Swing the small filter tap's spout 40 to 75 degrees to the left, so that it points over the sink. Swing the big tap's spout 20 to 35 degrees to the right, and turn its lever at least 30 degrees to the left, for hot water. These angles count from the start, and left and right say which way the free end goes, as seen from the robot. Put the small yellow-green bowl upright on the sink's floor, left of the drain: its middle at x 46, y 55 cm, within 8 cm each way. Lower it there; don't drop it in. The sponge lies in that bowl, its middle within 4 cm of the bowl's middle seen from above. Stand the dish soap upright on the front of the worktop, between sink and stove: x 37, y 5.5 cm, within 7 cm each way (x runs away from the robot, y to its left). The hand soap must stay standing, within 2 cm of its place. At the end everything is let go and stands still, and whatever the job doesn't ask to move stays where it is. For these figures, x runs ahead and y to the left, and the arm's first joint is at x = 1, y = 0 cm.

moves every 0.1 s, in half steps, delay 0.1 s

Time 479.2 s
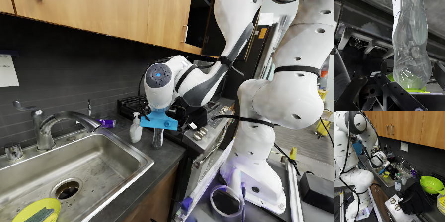C523 R504572405506567574400500507074e583441355

R503500499500500500510
hold
hold
hold
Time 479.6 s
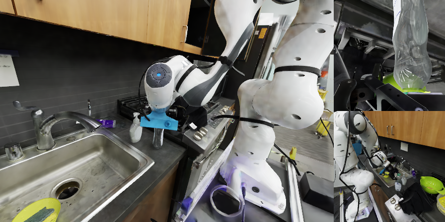C523 R505572405506567574400500507088e583441355

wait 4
R497488486
R496476472
R495452448
R495436427
R496430420
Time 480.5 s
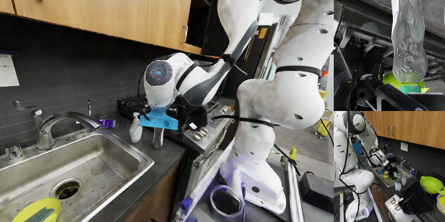C523 R504567400505566575400499508088e587441355

R494430424
R496442442
R495454455
R496472472
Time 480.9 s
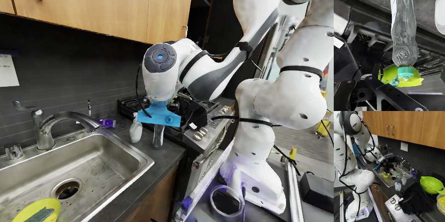C523 R504558391504566575400498507088e594441354

R494484483
R496492490498500495500
R496496490498500495500
R496496490498500495500
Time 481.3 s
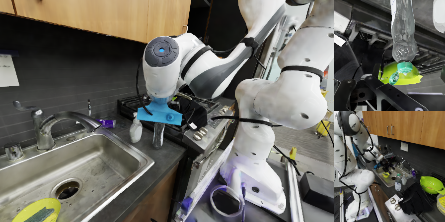C523 R504557390504566575400498507088e597441354

R496496490498500495500
R495496491
R493496495
R496500500
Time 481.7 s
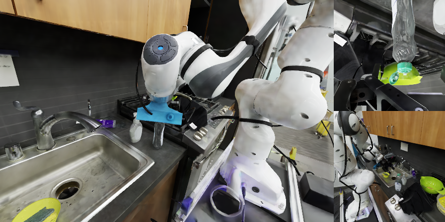C523 R503556388505567574400499507088e597441354

R497502503
R498504504
R498504504
R498504504
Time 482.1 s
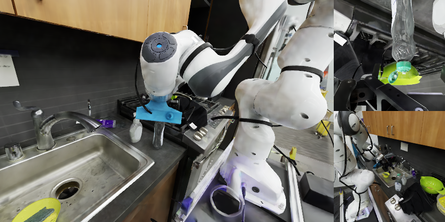C523 R503556388505567574400500507088e596441354

R499504502
hold
hold
hold
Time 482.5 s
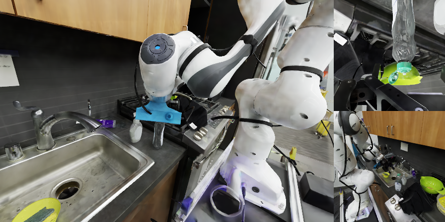C523 R503556389506567574400501507088e596441353

hold
hold
hold
hold
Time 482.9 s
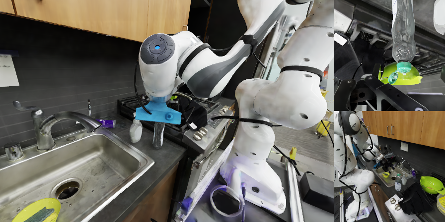C523 R503556389506567574400501507088e595441353

hold
hold
hold
hold
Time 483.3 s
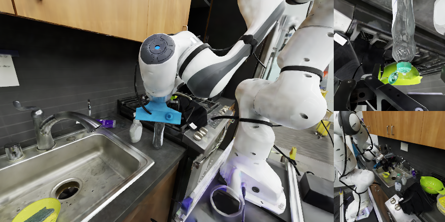C523 R503556389506567574400501507088e595441353

hold
hold
hold
hold
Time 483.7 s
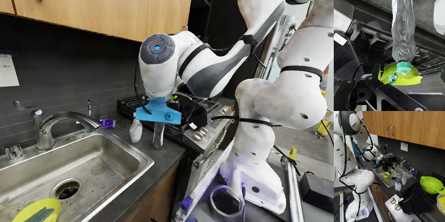C523 R503556389506567574400501507088e595441353

done
